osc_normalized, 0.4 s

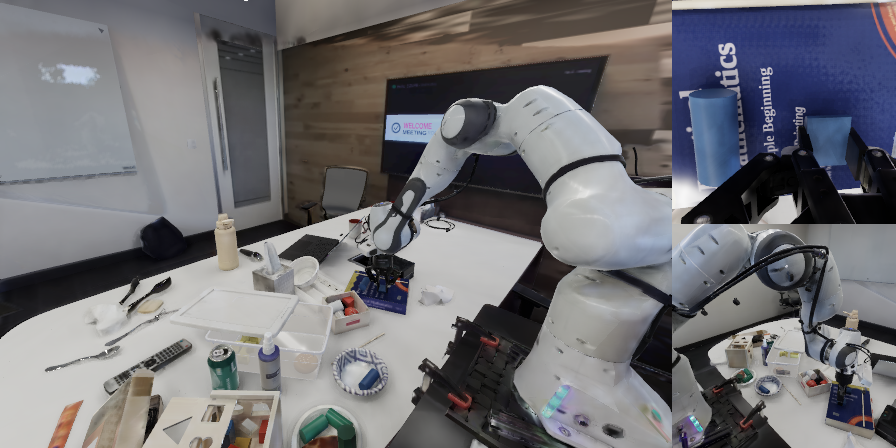R 533 -259 60, -7 -7 -100, -94 -34 8, 29. Camera 78 553 654, 62 -71 -34, -75 -67 3

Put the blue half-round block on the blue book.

[0.002, -0.002, -0.002, -0.002, -0.003, 0.003, 1.00]
